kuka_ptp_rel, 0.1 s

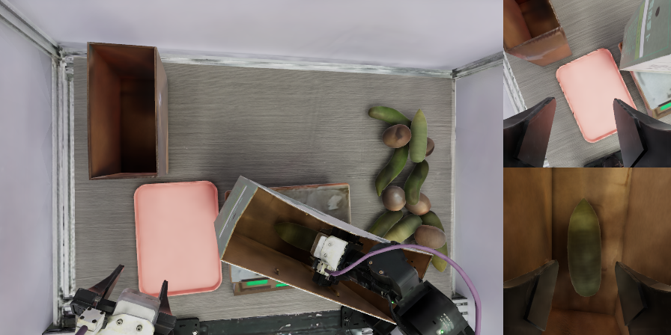R joints 36 89 87 -53 -18 -24, 274 -54 212, 24 57 -79, 92 -40 -1, 63. L joints 7 78 114 -79 23 20, 284 290 381, 71 -29 -64, -38 -93 0, 65. Camera 455 204 852, -1 -17 -99, 0 -99 17

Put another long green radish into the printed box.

R: PTP_REL {A1 0.00, A2 -0.04, A3 -0.10, A4 0.07, A5 -0.01, A6 -0.01}
R: GRIP(63.6)
L: GRIP(65.0)
